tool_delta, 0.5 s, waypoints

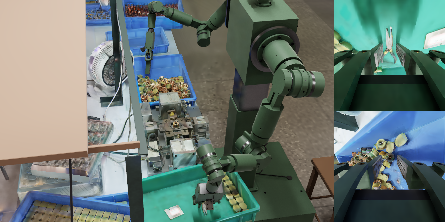R -104 1282 1969, -9 88 -47, 8 48 87, 37. L 146 1318 1080, -3 91 42, -100 0 -8, 33. Camera 1346, 0 62 78, 100 0 0

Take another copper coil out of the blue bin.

R498501523500500500485 L499501449500500500505
